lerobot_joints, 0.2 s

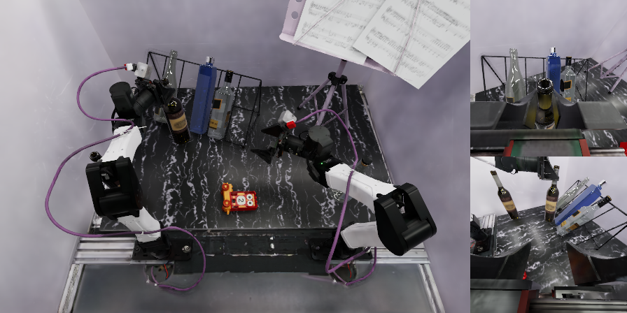R joints 27 77 38 38 -37 1, 306 -30 227, 43 90 -2, 90 -43 -1, 82. L joints 11 94 68 22 40 -4, 498 285 274, 87 -49 -7, -48 -87 12, 27. Camera -180 33 944, 51 2 -86, 0 -100 -2
{"right_j1.pos": 27.1, "right_j2.pos": 76.9, "right_j3.pos": 37.9, "right_j4.pos": 38.4, "right_j5.pos": -37.5, "right_j6.pos": 0.8, "right_grip.pos": 95, "left_j1.pos": 10.7, "left_j2.pos": 94.3, "left_j3.pos": 68.1, "left_j4.pos": 21.6, "left_j5.pos": 40.0, "left_j6.pos": -3.8, "left_grip.pos": 32}

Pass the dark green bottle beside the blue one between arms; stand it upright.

{"right_j1.pos": 27.1, "right_j2.pos": 76.9, "right_j3.pos": 37.9, "right_j4.pos": 38.4, "right_j5.pos": -37.5, "right_j6.pos": 0.8, "right_grip.pos": 96, "left_j1.pos": 10.6, "left_j2.pos": 88.3, "left_j3.pos": 67.1, "left_j4.pos": 24.1, "left_j5.pos": 48.5, "left_j6.pos": -4.0, "left_grip.pos": 0}
